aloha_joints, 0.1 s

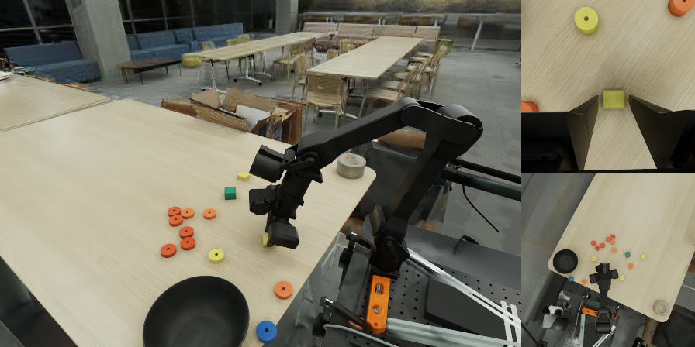R joints 5 77 45 -39 -4 -12, 276 38 24, 32 11 -94, 31 -95 0, 44. Camera 159 538 515, 23 -82 -52, -96 -27 0
[0.091, 1.335, 0.792, -0.686, -0.076, -0.215, 0.51]

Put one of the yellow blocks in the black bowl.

[0.092, 1.352, 0.778, -0.664, -0.074, -0.217, 0.52]
